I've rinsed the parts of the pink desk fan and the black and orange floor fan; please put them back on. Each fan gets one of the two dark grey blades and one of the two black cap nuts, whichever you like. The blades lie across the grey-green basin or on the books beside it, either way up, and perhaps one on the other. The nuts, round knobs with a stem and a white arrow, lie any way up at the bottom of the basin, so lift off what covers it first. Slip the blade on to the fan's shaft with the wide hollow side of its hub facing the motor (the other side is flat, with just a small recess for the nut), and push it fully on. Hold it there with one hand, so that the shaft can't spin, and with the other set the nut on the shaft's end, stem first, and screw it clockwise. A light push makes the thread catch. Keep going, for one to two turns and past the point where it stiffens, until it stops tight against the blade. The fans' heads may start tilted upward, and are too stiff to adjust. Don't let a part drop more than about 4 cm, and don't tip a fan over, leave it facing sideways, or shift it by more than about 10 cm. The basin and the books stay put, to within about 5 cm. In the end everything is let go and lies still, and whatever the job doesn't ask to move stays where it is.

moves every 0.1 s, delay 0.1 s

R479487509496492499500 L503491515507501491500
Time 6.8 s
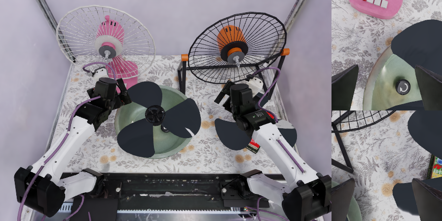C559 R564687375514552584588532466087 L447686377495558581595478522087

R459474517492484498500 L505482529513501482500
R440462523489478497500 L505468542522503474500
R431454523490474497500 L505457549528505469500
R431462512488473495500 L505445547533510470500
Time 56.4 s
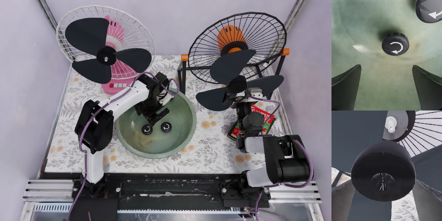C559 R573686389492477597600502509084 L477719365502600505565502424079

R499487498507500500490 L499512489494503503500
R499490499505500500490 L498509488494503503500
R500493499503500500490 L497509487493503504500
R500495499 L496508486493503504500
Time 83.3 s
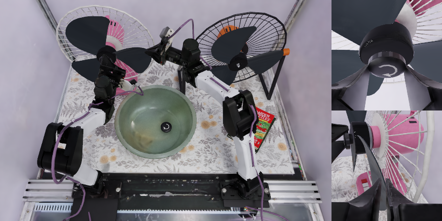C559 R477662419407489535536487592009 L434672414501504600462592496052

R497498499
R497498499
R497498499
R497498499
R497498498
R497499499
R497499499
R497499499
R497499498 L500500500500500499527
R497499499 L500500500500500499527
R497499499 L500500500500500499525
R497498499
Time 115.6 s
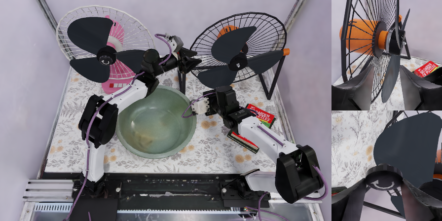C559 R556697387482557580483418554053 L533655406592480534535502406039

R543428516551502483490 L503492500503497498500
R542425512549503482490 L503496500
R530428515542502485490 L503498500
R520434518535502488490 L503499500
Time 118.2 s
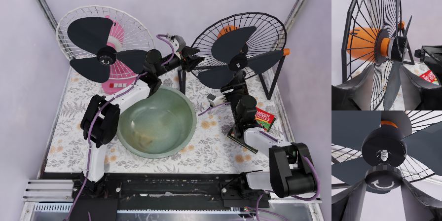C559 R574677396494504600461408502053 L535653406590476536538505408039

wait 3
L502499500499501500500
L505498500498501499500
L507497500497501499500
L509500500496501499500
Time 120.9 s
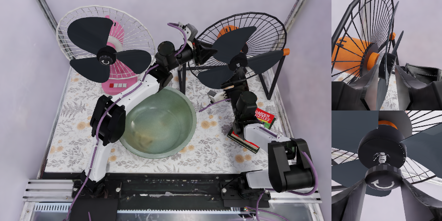C559 R575676399495504600461408502053 L546645406589476538536488407014

R500501502 L506513502495500501500
L506513502496500501500
L506513502496500500500
L505513502496500500499
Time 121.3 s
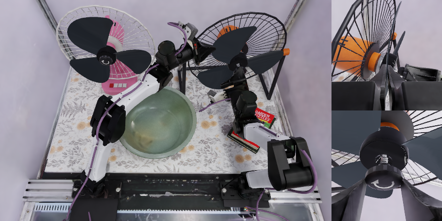C559 R575676400494505600461408502053 L546644407589476539537487408002

L505513501496500500499
L505513501497501501499
L505513500
L505513499498501502499
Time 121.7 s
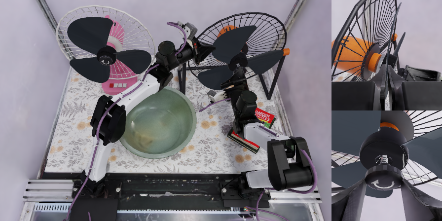C559 R575676400494505600461408502053 L546644407588475540537485408002

L505513499498501502499
L505514499498501502499
L505514499498501503499
L505514499498501503499
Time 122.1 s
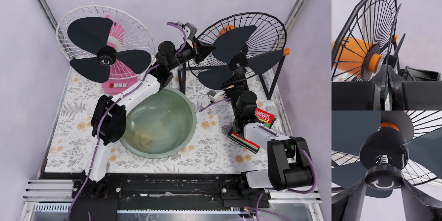C559 R575676400494505600461408502053 L546644408588475540537485408003

L504514499497501503499
L505514499497501503499
R500500501 L504513499497501503499
R500500503 L504513499497501503499
R500500504500499500490 L504514499497501503499
R500499505 L504513499497501503499
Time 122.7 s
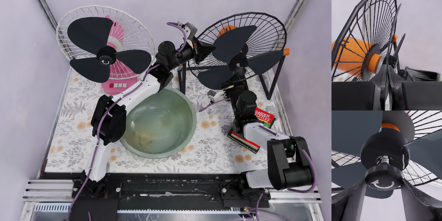C559 R575677400494505600461408503053 L546644408588474540537485408002

R499498506 L504513499497501503499
R498497508 L504513499498501503499
R498497506 L504513499497501503499
R498497506 L504513499497501503499
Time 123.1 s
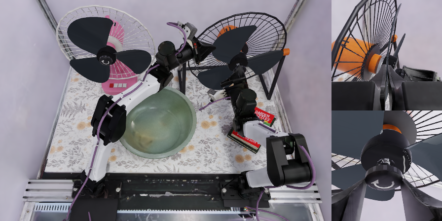C559 R575677402494506600461408503053 L546644408588474540537485408002

R497499507 L504513499497501503499
R497499507 L504513499497501503499
R497499508 L504513499497501503499
R498500508 L504513499497501503499
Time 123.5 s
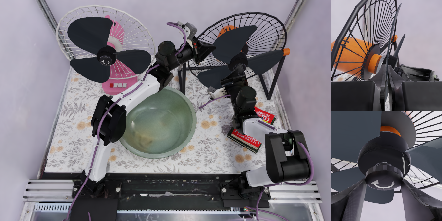C559 R575677404494505600461408502053 L546644408588474540537485408002

R498500507 L504513499497501503499
R497500507 L504513499497501503499
R497500507 L504513499497501503499
R497500507 L504513499498501503499
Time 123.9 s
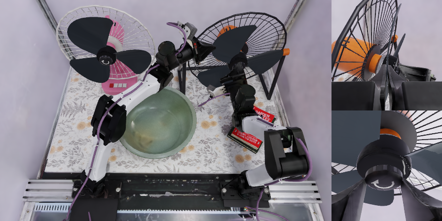C559 R575677406494505600461408502053 L546644408588474540538485409002

R500500500 L504513499498501503499
L504513499498501503499
R500500499 L504513498498502503499
R500500498 L504513498498502503499
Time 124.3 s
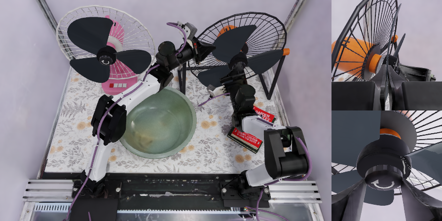C559 R575677407494505600461408502053 L546644408588474540538485409002

R499500497 L504513498498501503499
R499501496 L504513498498501503499
R499501495 L504513498498502503499
R500501494 L504512498498502503499
R500500493 L504513498498502503499
R500501492 L504513498498501503499
R500501492 L504513498498501503499
R499501492 L504513498498501503499
R499501492 L504513498498502503499
R500501492 L504513498498502503499
R499501494 L504513498498502503499
R499501494 L504513498498501503499
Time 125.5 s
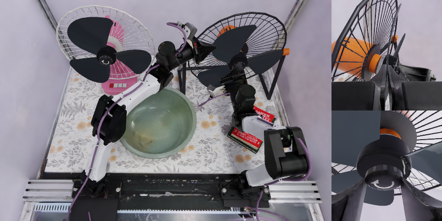C559 R575676407494505600461408502053 L546644408588474540538485409002

R500501495 L504513498498502503499
R499501495 L504513498498502503499
R499501501498500523490 L504513498498502503499
R499501503496500545490 L504513498498501503499
R498501505495500565490 L504513498498502503499
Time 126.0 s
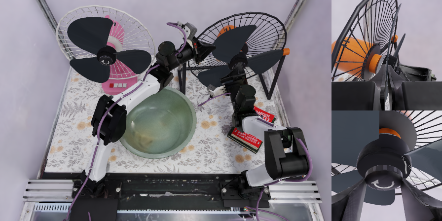C559 R575676406493504600468405502053 L546644408588474540538485409002

R498501505493500575490 L504513498498502503499
R498502504492500581490 L504513498498502503499
R498502504491500583490 L504513498498502503499
R499503503491500585490 L504513498497502503499
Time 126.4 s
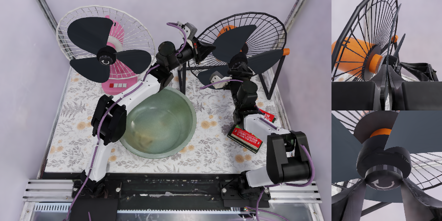C559 R574676407492503600534406506053 L546644408588474541538485409002

R498504502492500585490 L504513498498502503499
R498504501492499585490 L504513498498502503499
R497505500491499585490 L504513498497502503499
R497505500491499585490 L504513498498502503499
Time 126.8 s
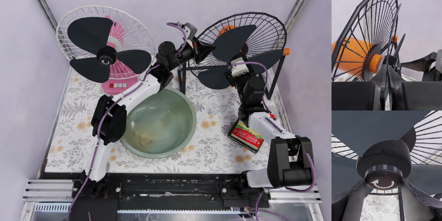C559 R575675407490501600590458509053 L546644408588474541538485409002

R495505501491499586490 L504513498498502503499
R495505501490499586490 L504513498498502503499
R494505503491498586490 L504513498497502503499
R494505504491498586490 L504513497498502503499
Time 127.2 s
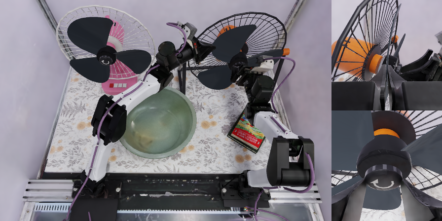C559 R576674407491499600593535509053 L546644408587474541538485409002

R493505505492498586490 L504513497498502504499
R492504504493498586490 L504513497498502504499
R494503503494499586490 L504513497498502504499
R494503501494499586490 L504512497498502503499
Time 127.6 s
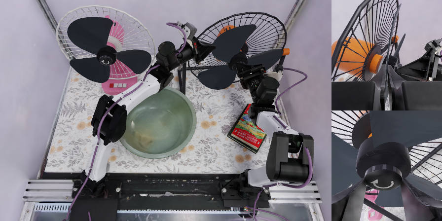C559 R577674407493500600540592503053 L546644408587474541538485409002

R494502499494499586490 L504512497498502504499
R494501499495499563490 L504513497498502504499
R494501499497499540490 L504513496498503504499
R494500500499499521490 L504512496498503504499
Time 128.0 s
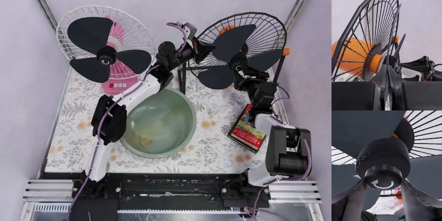C559 R577675407495500600470595498053 L546644408587474541539485409002

R494500500500499511490 L504512496498503504499
R500500500500500500490 L504512496498503504499
R500500500500500500490 L504513497498502504499
L504512496498503504499
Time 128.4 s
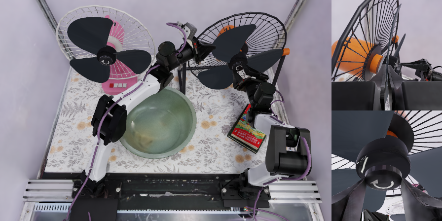C559 R577676407495501600459591496053 L546644408587474541539485409002

L504512496498503504499
L504512496498503504499
L504512497498503504499
L504512496498503504499
L504512496498503504499
L504512496498503504499
L504512496498503504499
L504513497498503504499
L504512496498503504499
R500500500500500499526 L504512496498503504499
R500500500500500499526 L504512496498503504499
R499500500500500499525 L504512496498503504499
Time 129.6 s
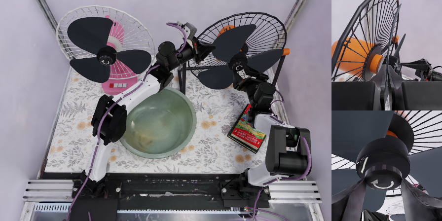C559 R577676407495501600459591496064 L546644408587474541539485409002

L504512496498503504499
L504513497498502504499
L504512496498503504499
L504512496498503504499
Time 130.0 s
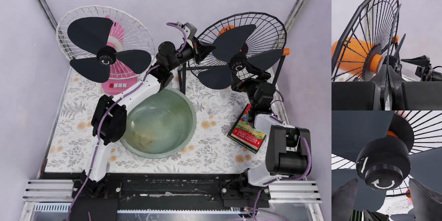C559 R577676407495501600459591497078 L546644408587474541539485409002

R505498502502500477500 L504512496498503504499
R510496503505500455500 L504512497498503504499
R510494503506500436500 L504512497498502504499
R508493502506500425500 L504512496498503504499
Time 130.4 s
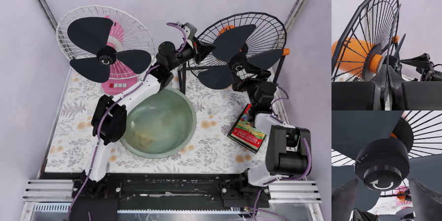C559 R578675408495500600480598499078 L546644408587474541539485409002

R502495499505499420500 L504512496498503504499
R500497498504499417500 L504512497498503504499
R500500498503500416500 L504512496498503504499
R499503499502501416500 L504512496498503504499
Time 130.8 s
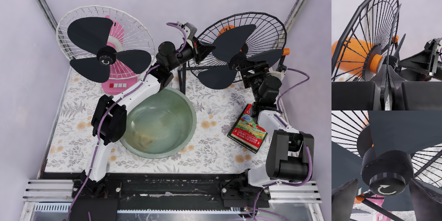C559 R579672408494497600542591505078 L546644408587474541539485409002

R500505499503502416500 L504512496498503504499
R504504499503503416500 L504513496498503504499
R506503499504504415500 L504512497498502504499
R507500499505504415500 L504513496498503504499
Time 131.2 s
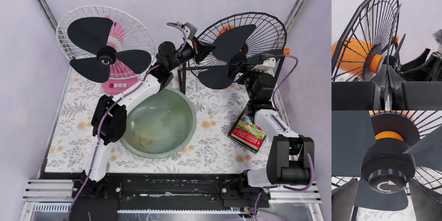C559 R574673408488500599596525511078 L546644408587474541539485409002

R508498499506504415500 L504512496498503504499
R509498499506504415500 L504513497498503504499
R509500498506504415500 L504513497498502504499
R509504498506504416500 L504512496498503504499
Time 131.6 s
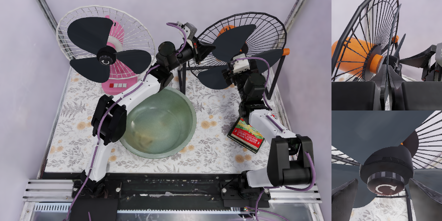C559 R573673408489502599585448511078 L546644408587474541539485409002

R508510498505504416500 L504512496498503504499
R507513499505504416500 L504512497498502504499
R507512499505504416500 L504512496498503504499
R506509499506503416500 L504512497498503504499
